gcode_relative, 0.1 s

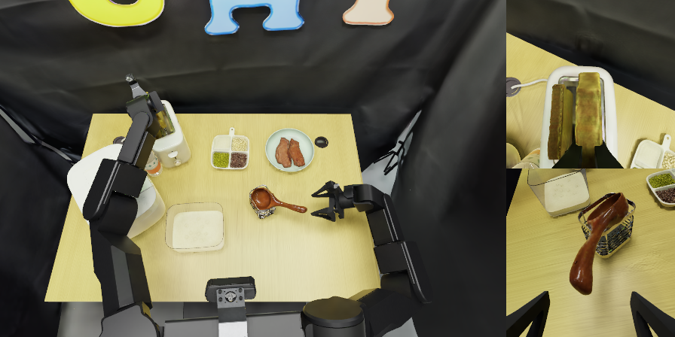R 374 -268 164, 7 84 -54, 96 -20 -18, 69. L 726 282 289, 63 12 -77, 35 -93 14, 6. Camera 63 -35 1149, 42 -3 -91, -6 -100 0

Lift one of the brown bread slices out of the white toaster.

T1 G91 G1 X0.1 Y-0.4 Z-0.2 A0.0 B0.0 C0.0 S69.8
T2 G91 G1 X-0.1 Y0.7 Z-0.2 A0.0 B0.0 C0.0 S4.8
